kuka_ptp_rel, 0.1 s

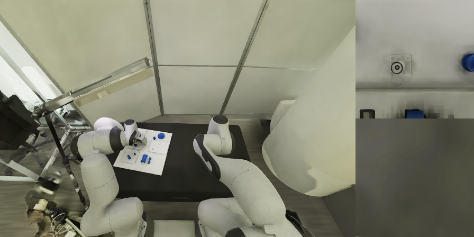R joints 1 -38 1 -159 1 121 45, 332 -240 307, 1 0 -100, 2 -100 0, 78. L joints 14 33 -7 -124 17 153 50, 547 302 31, -4 5 -100, -23 -97 -4, 12. Camera -121 -32 1116, 66 -2 -75, -3 -100 0

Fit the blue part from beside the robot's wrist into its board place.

R: GRIP(78.0)
L: PTP_REL {A1 0.16, A2 0.16, A3 -0.14, A4 -0.12, A5 -0.08, A6 0.32, A7 -0.12}
L: GRIP(0.0)
